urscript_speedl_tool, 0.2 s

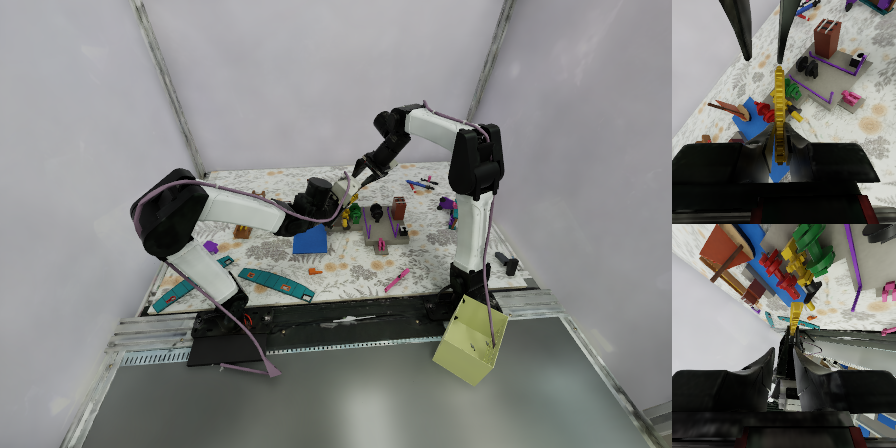R 60 501 714, -58 82 -3, 66 45 -60, 29. L 1 561 657, 49 38 79, 70 38 -61, 17. Camera 707, 0 69 73, 100 0 0

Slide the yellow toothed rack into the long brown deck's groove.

speedl(in_tool([-0.001, 0.000, 0.022, 0.03, 0.00, 0.00]), a=5) # right
rq_move(171) # right
speedl(in_tool([-0.002, 0.001, 0.001, 0.00, 0.00, 0.00]), a=5) # left
rq_move(255) # left
